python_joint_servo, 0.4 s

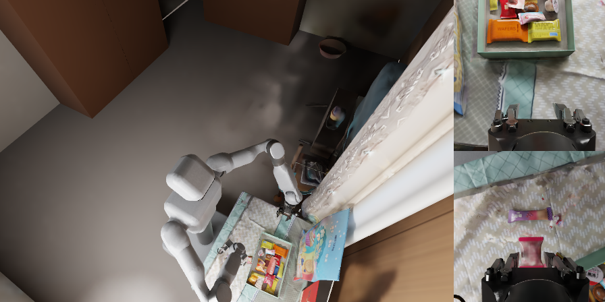R joints 22 64 -104 108 -12 -18 -42, 306 -67 94, 5 7 -100, 32 94 8, 40. L joints -33 -42 108 -81 -43 12 39, 461 301 130, 0 -20 -98, -100 -8 2, 56. Camera 367 -347 1858, -25 47 -84, 88 47 0
right.servo_j([0.390, 1.109, -1.807, 1.880, -0.208, -0.311, -0.740])
right.gripper.move(0.040)
left.servo_j([-0.573, -0.725, 1.889, -1.408, -0.752, 0.211, 0.686])
left.gripper.move(0.056)

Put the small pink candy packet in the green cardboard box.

right.servo_j([0.353, 1.007, -1.754, 1.921, -0.173, -0.427, -0.637])
right.gripper.move(0.038)
left.gripper.move(0.057)
